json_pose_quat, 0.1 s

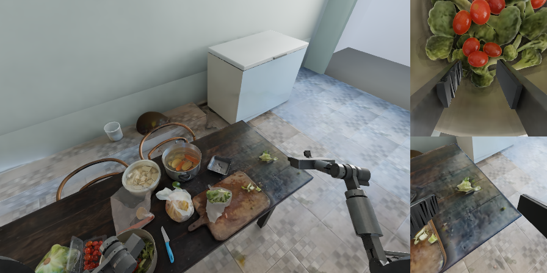R 711 -500 265, 73 1 -68, 1 -100 -1, 96. L 261 313 93, 1 0 -100, 88 -48 1, 40. Base. Camera 61 -1 1091, 71 0 -71, 0 -100 0
{"right": {"position": [0.711, -0.500, 0.265], "rotation": [0.004, -0.917, -0.002, -0.399], "gripper": 0.096}, "left": {"position": [0.261, 0.313, 0.093], "rotation": [0.001, 0.861, 0.509, 0.007], "gripper": 0.040}, "base": [0.000, 0.000, 0.000]}

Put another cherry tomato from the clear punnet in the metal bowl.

{"left": {"position": [0.262, 0.327, 0.124], "rotation": [-0.005, 0.880, 0.474, 0.005]}, "base": [0.000, 0.000, -0.001]}
